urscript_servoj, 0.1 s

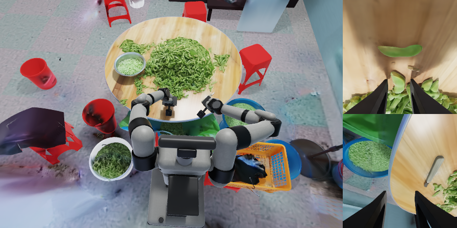R joints -54 53 -79 -107 -51 17 -62, 455 -195 116, 35 -23 -91, 68 73 8, 35. L joints -56 10 -81 -47 -71 -30 -29, 520 88 18, 28 0 -96, 2 100 1, 27. Camera -199 39 1219, 47 3 -88, 6 -100 0
servoj([-0.9441, 0.9181, -1.3793, -1.8719, -0.8925, 0.3053, -1.0826]) # right
rq_move(157) # right
servoj([-0.9697, 0.1776, -1.4172, -0.8143, -1.2312, -0.5300, -0.5139]) # left
rq_move(178) # left

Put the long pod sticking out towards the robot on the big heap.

rq_move(153) # right
servoj([-0.9576, 0.1641, -1.4117, -0.7959, -1.2482, -0.5225, -0.5039]) # left
rq_move(173) # left
